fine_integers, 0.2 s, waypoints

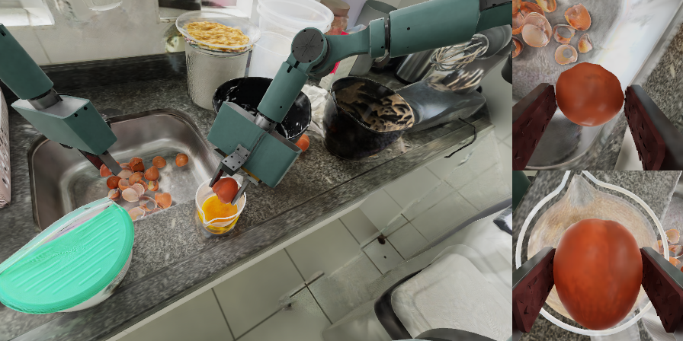R 535 -141 102, -20 47 -86, 87 50 7, 46. L 670 54 82, -18 -29 -94, -74 -59 32, 40. Base. Head -26 54. Camera 301 -23 493, 51 -38 -77, -41 -90 18
53524,-14115,10188,-13209,-23269,-4441,4559,66995,5408,8220,25333,-11868,-621,3976,0,0,0,-4503,9498

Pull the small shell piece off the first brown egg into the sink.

53425,-13851,9788,-14364,-25736,-2165,4328,69557,8638,3220,27466,-13037,653,3744,0,0,0,-4447,9456
